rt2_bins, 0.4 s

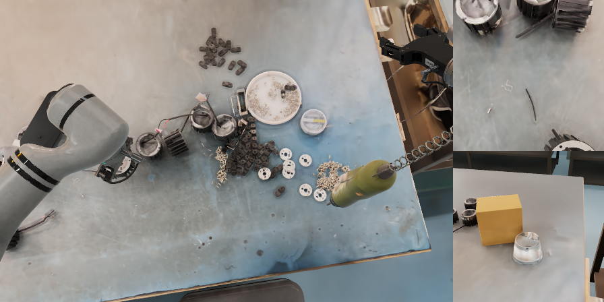R 512 -333 180, 76 20 -61, 25 -97 0, 64. L 384 207 62, 8 11 -99, 84 -54 1, 50. Camera 175 27 845, 25 -3 -97, -13 -99 0

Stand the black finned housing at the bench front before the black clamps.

0 128 128 128 128 128 128 0 95 100 128 129 128 117 101
